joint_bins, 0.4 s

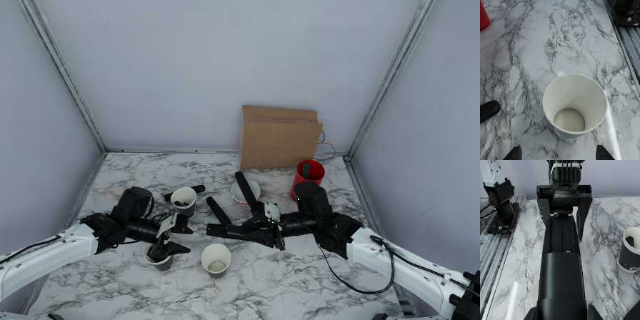R joints 39 80 56 -7 -47 -22, 223 -65 251, 1 94 -34, 100 -1 -1, 33. L joints -32 84 52 -16 48 37, 233 102 170, -1 -86 -51, -100 -1 2, 53. Camera -88 -29 853, 68 -2 -73, -1 -100 2

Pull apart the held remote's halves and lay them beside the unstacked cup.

128 128 128 128 128 128 0 117 143 101 233 132 75 145
